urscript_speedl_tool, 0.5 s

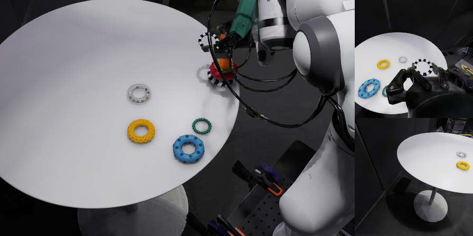R 97 922 934, -78 52 35, 32 -14 94, 60. Camera 1158, 0 82 58, 100 -1 0

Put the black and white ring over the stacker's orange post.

speedl(in_tool([-0.043, 0.056, -0.033, 0.03, 0.07, -0.04]), a=5)
rq_move(169)
